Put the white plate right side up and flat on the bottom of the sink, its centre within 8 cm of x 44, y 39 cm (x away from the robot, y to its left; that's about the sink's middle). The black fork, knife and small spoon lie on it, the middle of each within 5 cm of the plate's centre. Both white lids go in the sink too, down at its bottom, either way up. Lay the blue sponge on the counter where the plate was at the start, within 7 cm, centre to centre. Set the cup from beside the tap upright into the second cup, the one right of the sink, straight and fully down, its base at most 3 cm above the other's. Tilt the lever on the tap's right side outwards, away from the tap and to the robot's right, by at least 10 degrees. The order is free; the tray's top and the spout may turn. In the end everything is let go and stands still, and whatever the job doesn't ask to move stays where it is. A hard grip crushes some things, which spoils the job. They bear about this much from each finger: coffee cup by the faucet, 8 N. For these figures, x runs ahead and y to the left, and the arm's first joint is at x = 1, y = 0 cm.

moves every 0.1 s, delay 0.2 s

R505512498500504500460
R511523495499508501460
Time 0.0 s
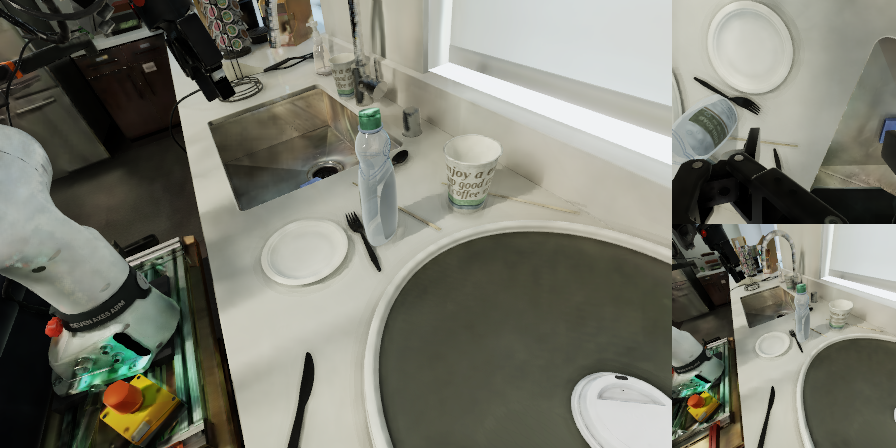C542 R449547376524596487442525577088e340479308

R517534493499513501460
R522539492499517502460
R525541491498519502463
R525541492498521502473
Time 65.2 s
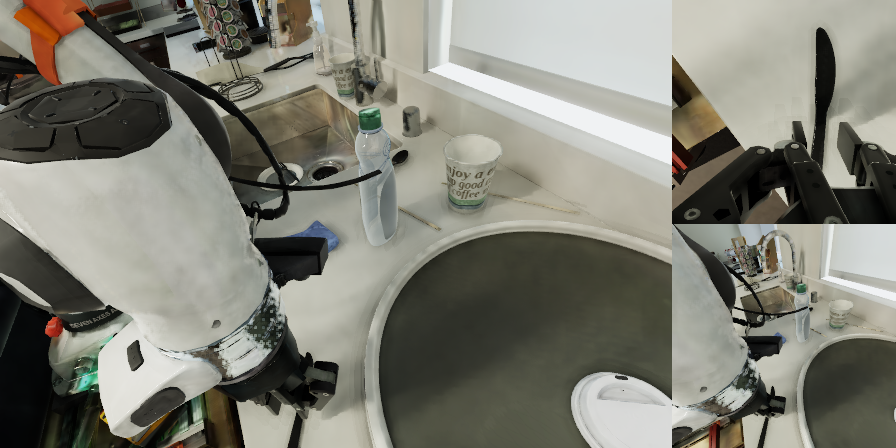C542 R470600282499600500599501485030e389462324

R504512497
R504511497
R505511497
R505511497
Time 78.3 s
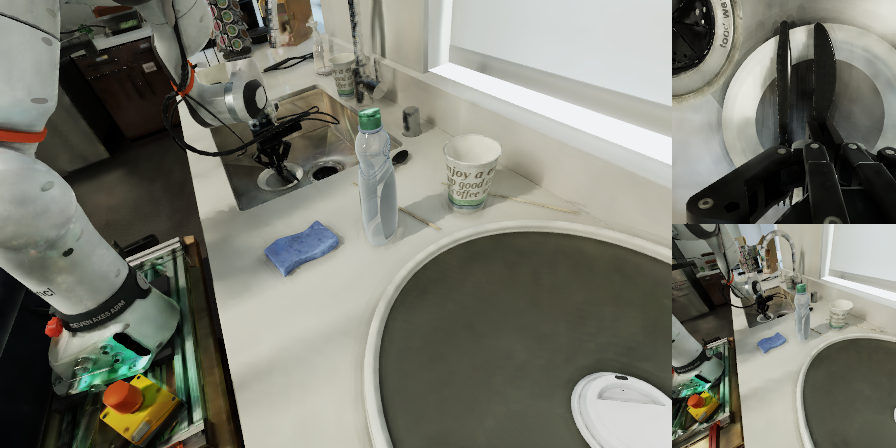C542 R431643472500600500417500444008e416496390

R499499499500500501514
R498499498500500501510
R498499498500500501510
R498499498
R498485496500500501512
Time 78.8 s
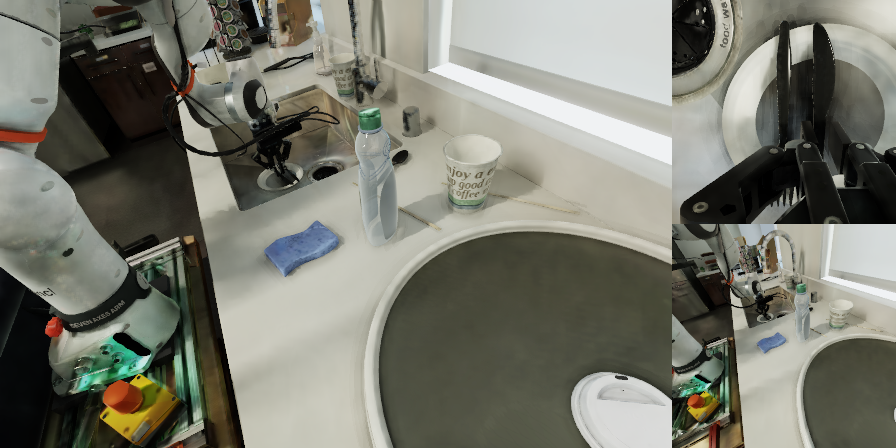C542 R431643472500600500417500444017e416496390

R498471495500500501512
R497465482500500501510
R496462466
R498465451498502501500
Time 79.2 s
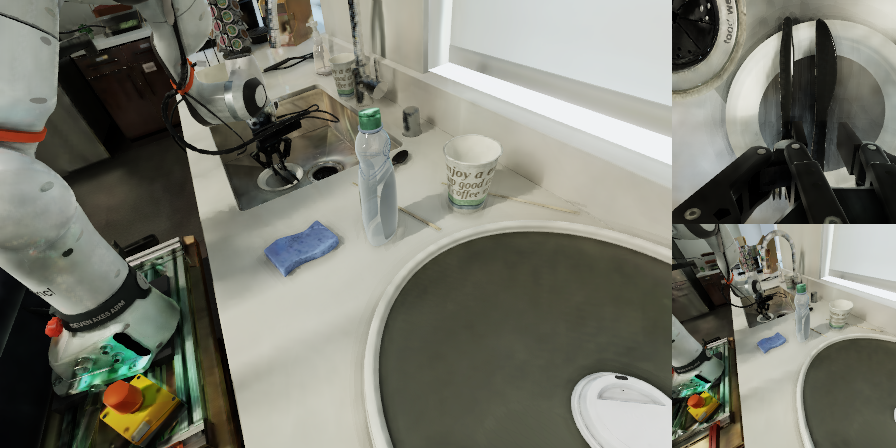C542 R431641473500600501417501444030e416494389

R501467444497503501500
R507469443497509500500
R511469446497514500500
R515470449497518500500
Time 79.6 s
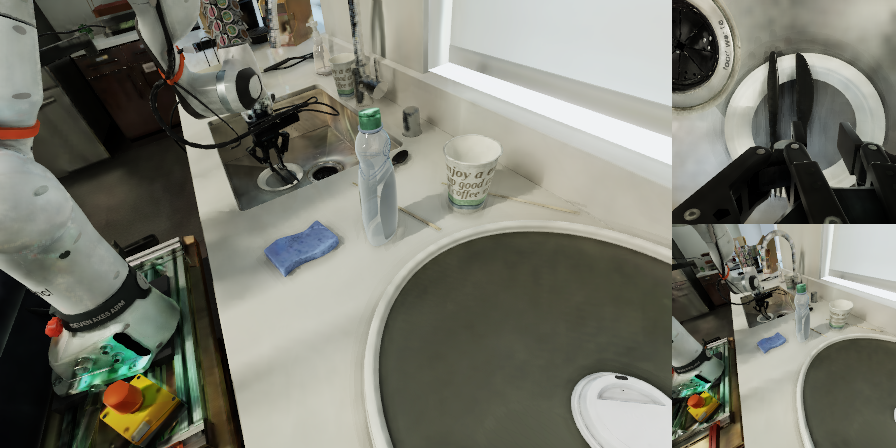C542 R432633464501600501417501445030e416487382

R518471452496521500500
R522472454496523500500
R524472456495524500500
R526473458495524500500
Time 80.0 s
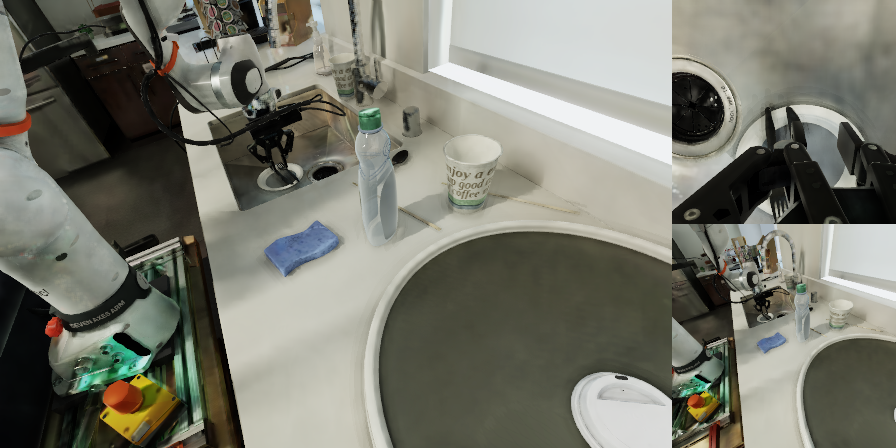C542 R440625451501600498409501459030e414479373

R527474460495524500500
R528475463495524500500
R529475464495524500500
R529476466495524501500
